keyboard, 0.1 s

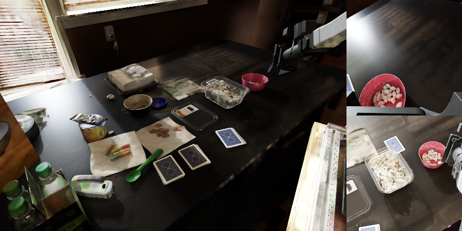R 439 384 833, -8 58 81, 98 20 -5, 49. Camera 480, -2 59 81, 100 4 0

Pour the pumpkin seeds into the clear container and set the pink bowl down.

> f9 w9
